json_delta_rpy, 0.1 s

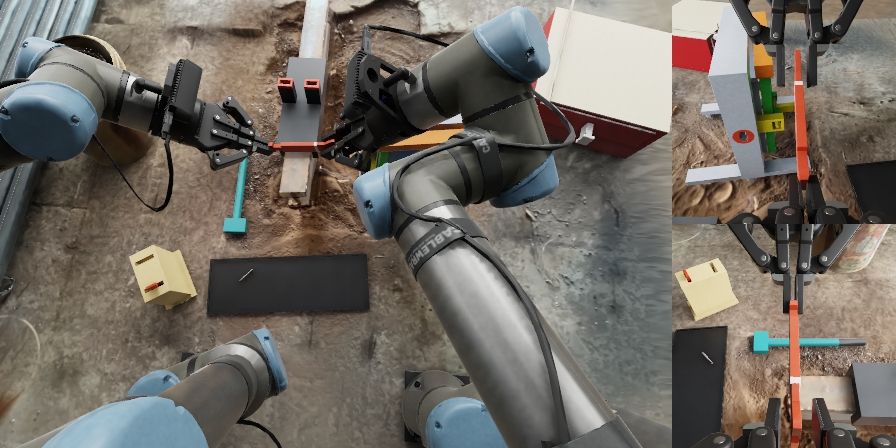R 441 -4 307, 1 69 -73, 100 0 1, 24. L 440 109 294, 0 -81 -58, -100 0 1, 6. Camera 159 -57 831, 27 6 -96, 8 -100 -4

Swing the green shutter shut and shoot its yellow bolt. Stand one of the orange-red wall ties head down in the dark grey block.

{"right": {"position": {"x": -0.6, "y": -0.1, "z": 0.3}, "rotation": {"roll": 0.0, "pitch": 0.5, "yaw": 0.0}, "grip": 0.00}, "left": {"grip": 0.00}}
